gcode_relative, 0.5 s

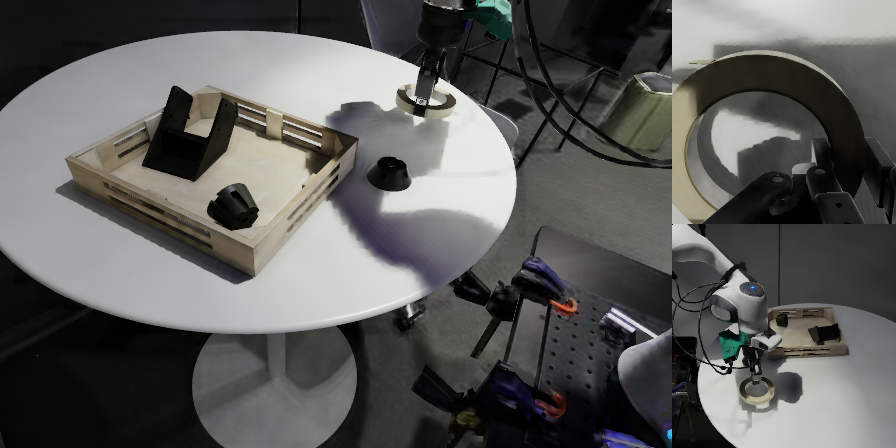R 482 -244 55, -2 2 -100, -17 99 2, 20. Camera 323 432 382, 29 -67 -69, -87 -48 10

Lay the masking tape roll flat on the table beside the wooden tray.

G91 G1 X-1.0 Y-1.2 Z-4.1 A0.0 B0.0 C0.0 S0.2
